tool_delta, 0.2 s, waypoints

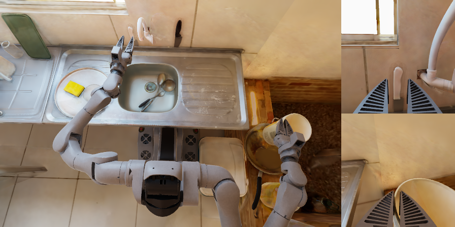R 601 940 292, 28 39 88, 95 1 -31, 12. L -239 847 750, 14 9 99, 99 0 -14, 44. Camera 1402, 0 94 34, 100 0 0

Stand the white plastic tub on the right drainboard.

R560469518508500496488 L500500500500500500501
